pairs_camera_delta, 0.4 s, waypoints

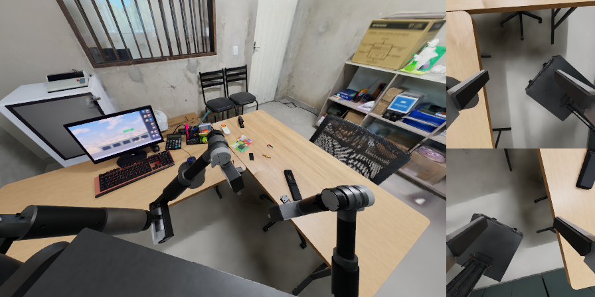R 233 263 587, -7 50 86, 98 -14 16, 82. L 47 157 633, 24 64 73, 42 61 -67, 82. Base. Head 14 43. Camera 766, 0 -73 -68

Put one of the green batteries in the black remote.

R: position x=+0 y=+0 z=+0 rotation rx=-0.7 ry=+0.4 rz=-0.3 | L: position x=+1 y=+0 z=+1 rotation rx=-0.4 ry=-0.1 rz=-0.3 | base forward=+19 left=+5 turn_left=-1.3 | head pan=-0.1 tilt=-0.2
